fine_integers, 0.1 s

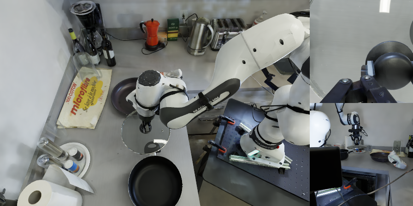R 532 248 203, 8 2 -100, -57 82 -3, 46. Camera 319 554 921, 27 -51 -82, -89 -47 0
53247,24841,20340,-9117,29173,-66,4630

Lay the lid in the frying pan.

56323,22826,20526,-8131,29689,322,643
